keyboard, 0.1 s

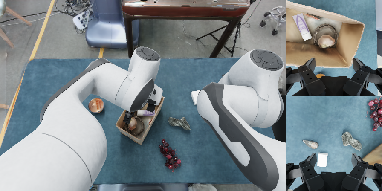R 282 628 221, 2 100 1, -95 2 -30, 74. L -49 674 208, -20 96 -21, -27 -26 -93, 77. Camera 875, 1 92 39, 100 -1 0

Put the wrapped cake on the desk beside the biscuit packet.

-
